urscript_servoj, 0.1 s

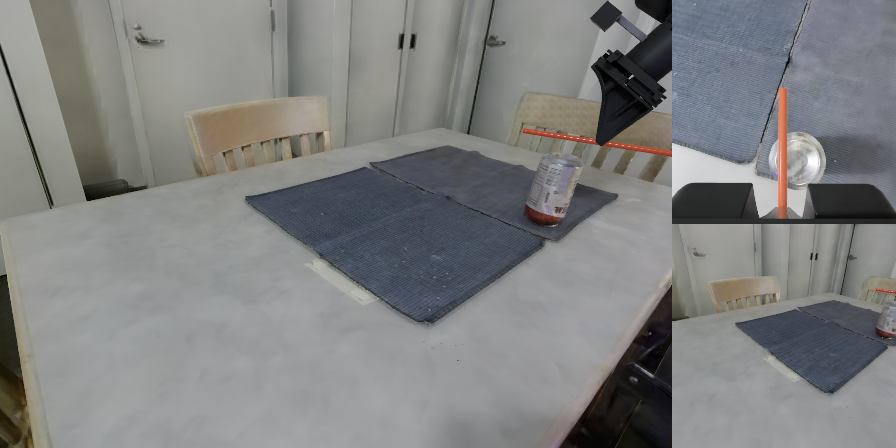R joints -33 107 95 -56 -25 -44, 368 -185 169, 51 17 -84, 29 -96 -2, 6. Camera 198 513 310, 66 -59 -47, -65 -76 4
servoj([-0.5740, 1.8732, 1.6522, -0.9736, -0.4384, -0.7724])
rq_move(236)

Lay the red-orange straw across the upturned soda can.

servoj([-0.5794, 1.8734, 1.6825, -0.9705, -0.4371, -0.7669])
rq_move(255)
